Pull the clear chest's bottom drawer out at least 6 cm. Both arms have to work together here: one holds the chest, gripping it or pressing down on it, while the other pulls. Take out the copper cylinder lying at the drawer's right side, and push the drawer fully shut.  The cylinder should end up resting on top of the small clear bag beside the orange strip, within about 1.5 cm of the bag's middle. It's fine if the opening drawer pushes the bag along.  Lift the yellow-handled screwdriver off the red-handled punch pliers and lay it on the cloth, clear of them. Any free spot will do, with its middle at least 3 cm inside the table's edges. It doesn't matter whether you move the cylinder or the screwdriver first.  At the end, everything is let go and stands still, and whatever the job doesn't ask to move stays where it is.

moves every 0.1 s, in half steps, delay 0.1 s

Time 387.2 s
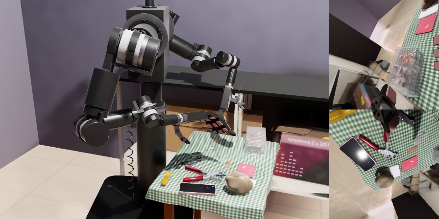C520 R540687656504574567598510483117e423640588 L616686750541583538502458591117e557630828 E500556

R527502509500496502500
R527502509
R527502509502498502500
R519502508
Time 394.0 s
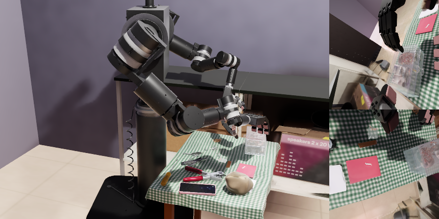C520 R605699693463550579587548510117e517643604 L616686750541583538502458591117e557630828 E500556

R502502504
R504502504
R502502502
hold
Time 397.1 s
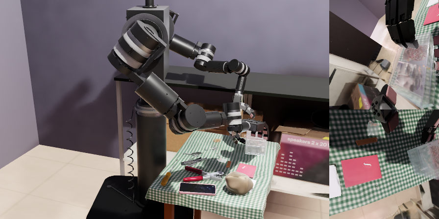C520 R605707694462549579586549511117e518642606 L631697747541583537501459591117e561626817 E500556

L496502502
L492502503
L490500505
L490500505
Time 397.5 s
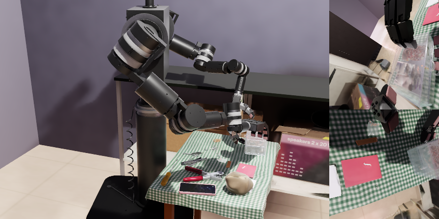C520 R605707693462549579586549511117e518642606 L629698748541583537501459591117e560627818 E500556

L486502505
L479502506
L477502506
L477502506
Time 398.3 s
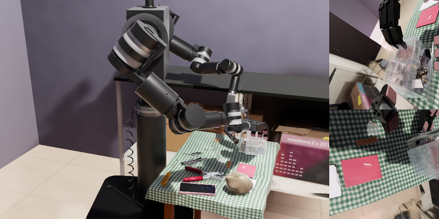C520 R605707693462549579586549511117e518642606 L621698750541583538501458591117e555632824 E500556

L477500506
L477502506
L477502506
L477502508
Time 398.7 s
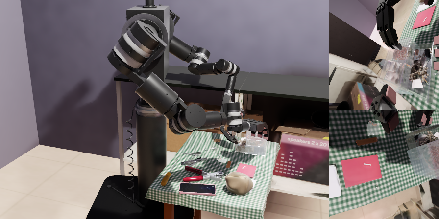C520 R605707693462549579586549511117e518642606 L616698751541583538501458591117e552634827 E500556

L477502508
L477502506
L483502506
L486500503
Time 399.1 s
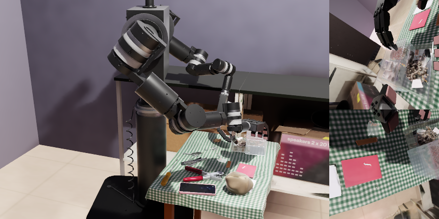C520 R605707693462549579586549511117e518642606 L611698753541583537501459591117e549637830 E500556

L488500503
L490502503
L494502503
hold
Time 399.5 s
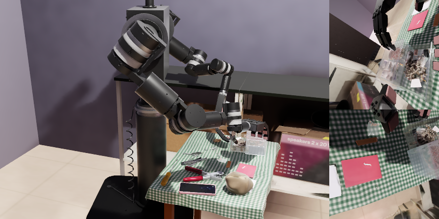C520 R605707693462549579586549511117e518642606 L608698753541583538501458591117e548638831 E500556

R500492502 L500492500
R500482502 L500482500
R502480502 L502480500
R502482502 L504480500
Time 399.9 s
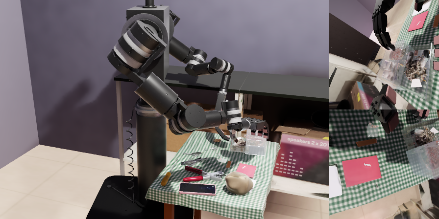C520 R605704694462548579586549511117e518642605 L608695753540583538501458591117e548637831 E500556

R497484494 L498476500
R493484489 L492474503
R491484487 L492476503
R491484487 L492476501
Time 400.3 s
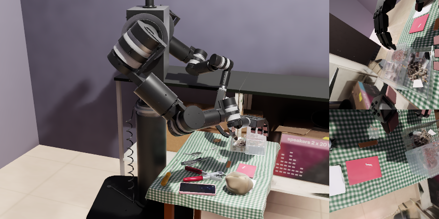C520 R605701693462548579586549511117e517643603 L608691754540583538501458591117e549637832 E500556

R493490487498500498489 L494482501500500500487
R495496488498500498489 L498488500500500500487
R495496490 L498490500
R495496490 L498492500
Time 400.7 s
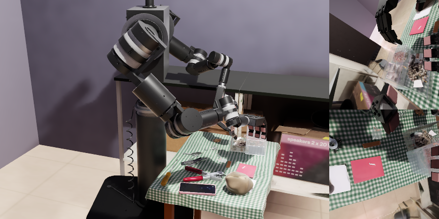C520 R603698690463549579587549511106e514644600 L606687754540583538501458591104e549636832 E500556

R495496492 L498492502
R495496494 L498492502
R495496494 L498494500
R495498494 L498494500
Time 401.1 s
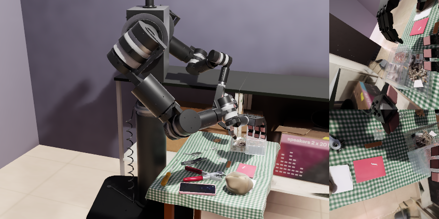C520 R602698688463549579587549511106e513645599 L606685754540583538501458591104e550636832 E500556

R498498496 L498496500
R498498496500500500511 L498496500500500500513
R498498496500500500511 L500496500500500500513
R498500496 L500496500
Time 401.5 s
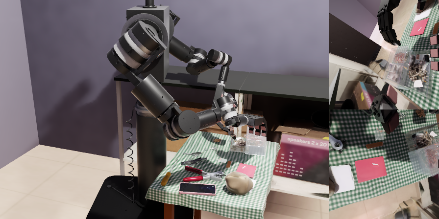C520 R601697687463549578587549511116e512645598 L605684754540583538501458591115e550636832 E500556

R498500496 L500496500
R498498496 L500496500
R498498496 L498496500
R498500496 L498496500
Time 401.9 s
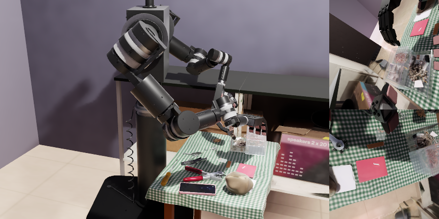C520 R600697686463549578587549511117e512645597 L605683754540583538501458591117e550636832 E500556

R498500496 L500496502
R498498496 L500496502
R498498496 L500496500
R498498496 L500496500
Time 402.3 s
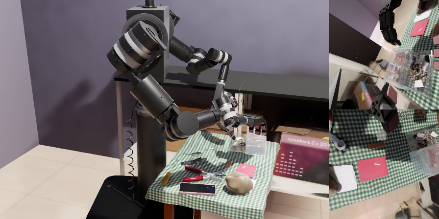C520 R600697686463549578587549511117e511645596 L605682754540583538501458591117e550636832 E500556

R498498496 L500496500
L500496500
hold
hold
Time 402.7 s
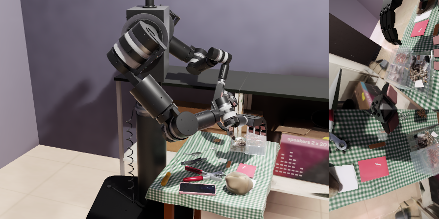C520 R599697685463549578587549511117e510646596 L605681754540583538501458591117e550635832 E500556

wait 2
L505502506500492502500e500502498
L520506518497474512500e499500492
L536514534494454523500e500500484
L539522548494438535500e502498480
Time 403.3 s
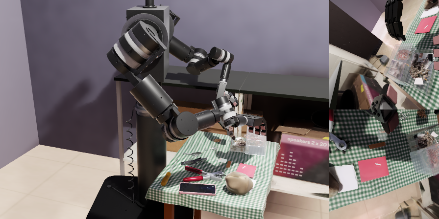C520 R599696685463549578587549511117e510646596 L607682756532585541494459591117e550635831 E500556

L528530553491426545500e503496476
L511536547487422554500e501498476
L488540537488424560500e503496474
L470536521489428564500e503496474
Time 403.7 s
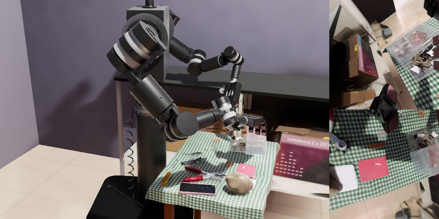C520 R599696685463549579587549511117e510646596 L612689769469588535456454577117e551634826 E500556

L458530506486436562500e502494478
L455522495488450556500e500496482
L463514490490464543500e503496486
L479504490495480525500e501498492
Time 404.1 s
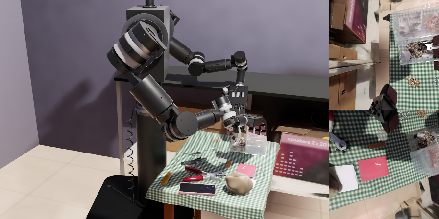C520 R599696685463549578587549511117e510646596 L603695770424564503450437559117e551633821 E500556

L491502495499494508500e500500498
hold
hold
hold
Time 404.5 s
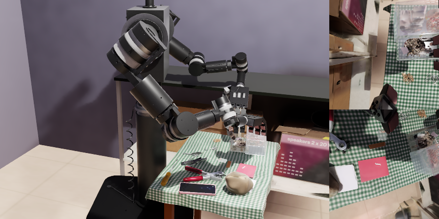C520 R599696685463549578587549511117e510646596 L602695769419559498451434557117e552633821 E500556

hold
R496502500500498502500e500500502
R486504499496492502500e501500510
R476504499492486505500e502500520
R466504500493480507500e503498528
R456502499491476507500e503498532
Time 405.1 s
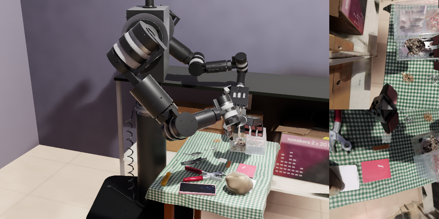C520 R595697684454551573584552516117e511646599 L601695769419559498451434557117e552633821 E500556

R449500495491474509500e504496534
R451500493493474509500e505496532
R455498493497476508500e503496528
R461498494499482506500e502496522
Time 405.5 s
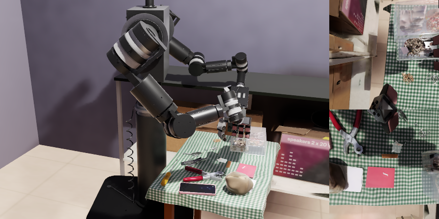C520 R584698683437552558576558529117e511645605 L601695769419559498451434557117e552633821 E500556

R478498498498490504500e499500514
R492498499e501498506
hold
hold
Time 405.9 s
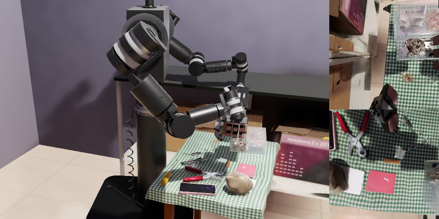C520 R580698682432551553572561534117e512644608 L601695769419559498451434557117e552633821 E500556

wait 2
R503510508
R504520516
R502522518
R504522516
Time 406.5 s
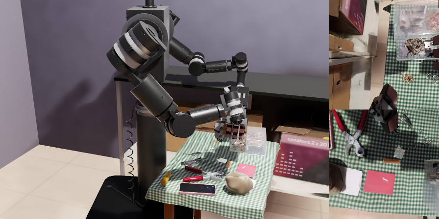C520 R580700683432551553572560534117e512644609 L602695769419559498451434557117e552633821 E500556

R501514510
R501512512
R504520516
R504522516
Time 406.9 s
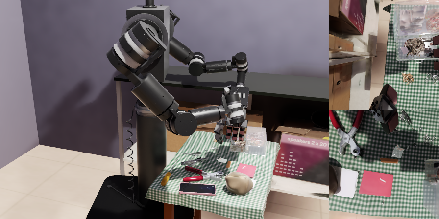C520 R581704687432551553572560534117e513643612 L602695769419559498451434557117e552633821 E500556

R504520516
R501514512
R501514512
R503520514
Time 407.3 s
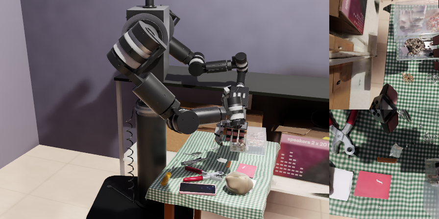C520 R582708690432551553572560534117e515642614 L602695769419559498451434557117e552633821 E500556

R501518514
R501512508
R500510502
R500512500
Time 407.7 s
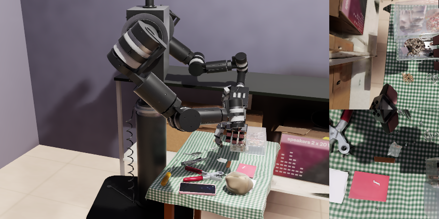C520 R582712691432551553572561534117e517641616 L602695769419559498451434557117e552633820 E500556

R498512500
R498510502
R500510502
R500510502
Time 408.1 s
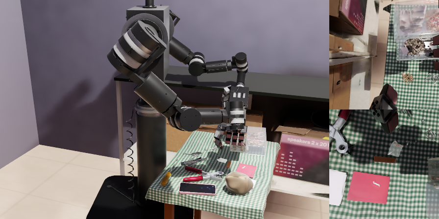C520 R582714692432551553572561534117e517640617 L602695769419559498451434557117e552633820 E500556

R500512500
R500512500
R500510502
R498510502
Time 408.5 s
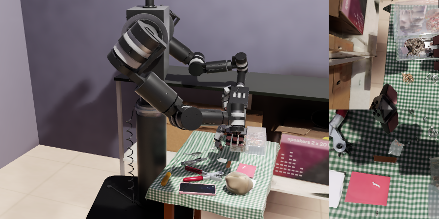C520 R582717692432551553572560534117e518640618 L602695769419559498451434557117e552633820 E500556

R498510500
R500510500
R500508500
R500508500
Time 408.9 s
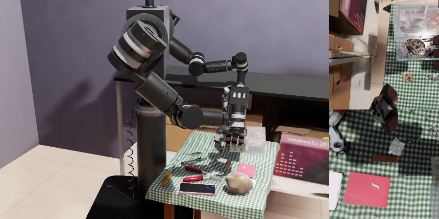C520 R582718692432551553572560534117e519639618 L602695769419559498451434557117e552633820 E500556

R500508500
R500504504
R501502508
R501502510
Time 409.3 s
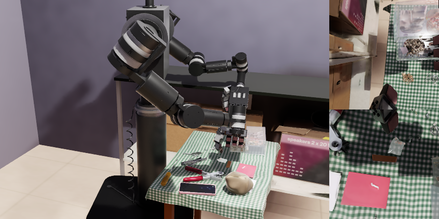C520 R582720692432551553572560534117e520638619 L602695769419559498451434557117e552633820 E500556

R501502510
R501502510
R501502510
R501502510
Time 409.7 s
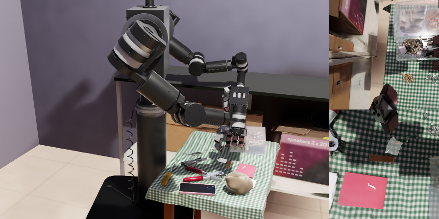C520 R583720695432551553572560534117e521637621 L602695769419559498451434557117e552633820 E500556

R501502510
R501502510
R503502510
R500502504
